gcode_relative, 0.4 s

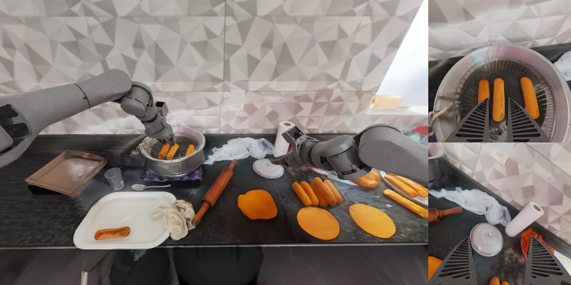R 629 -271 194, 82 -2 -57, 31 -82 47, 118. L 739 233 174, 56 -4 -83, -15 -99 -5, 35. Base. Camera 51 26 620, 84 -1 -54, -1 -100 0

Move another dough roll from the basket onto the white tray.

T1 G91 G1 X0.0 Y0.0 Z0.0 A0.0 B0.0 C0.0 S119.5
T2 G91 G1 X14.6 Y-1.1 Z-19.6 A-0.2 B0.2 C0.0 S36.9
